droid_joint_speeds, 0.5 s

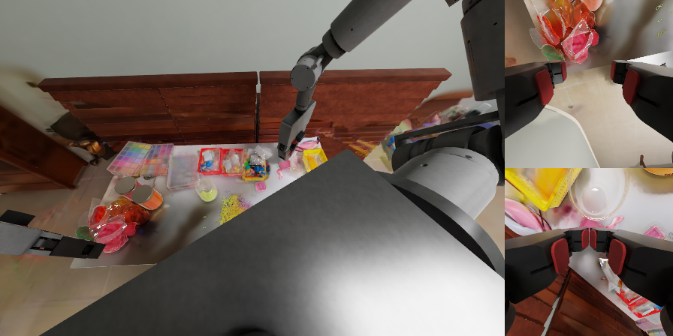R joints 31 68 103 97 134 -33 10, 451 -434 66, 0 0 -100, -32 95 0, 13. L joints -156 -65 139 -112 -79 126 -33, 448 370 216, 0 1 -100, -71 -70 -1, 106. Torso joints 526. Base. Head -32 58. Camera 131 -31 735, 45 -28 -85, -53 -85 0

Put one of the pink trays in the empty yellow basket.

[-0.25, -0.02, -0.03, 0.03, -0.28, 0.26, -0.34, 1.00, 0.00, 0.00, 0.00, 0.00, 0.00, 0.00, 0.00, 0.00, 0.000, 0.000, 0.000, 0.000, 0.00, 0.00]
